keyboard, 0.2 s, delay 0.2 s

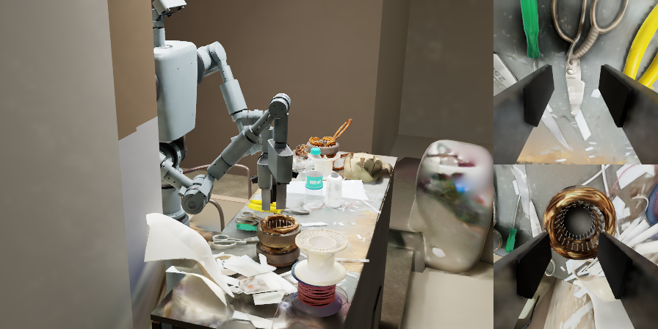R 97 711 1623, -1 100 0, 17 0 -99, 50. L 72 825 1863, 1 100 1, 19 -1 98, 50. Camera 902, 0 34 94, 100 0 0

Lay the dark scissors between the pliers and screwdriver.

R> x1 L> a12 r9 w6 x1
